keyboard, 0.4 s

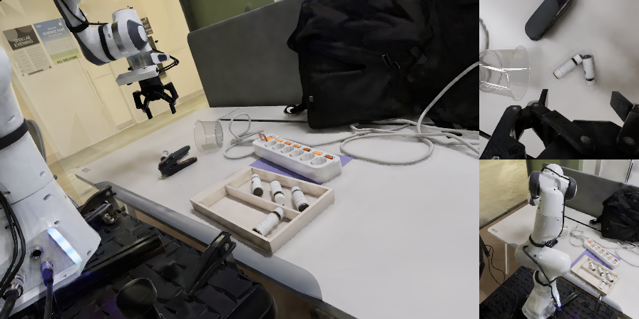R -345 214 1081, -3 100 1, -99 -3 15, 89. Camera 373, -11 38 92, 96 29 0

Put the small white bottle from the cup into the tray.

> a12 r1 w2 x1
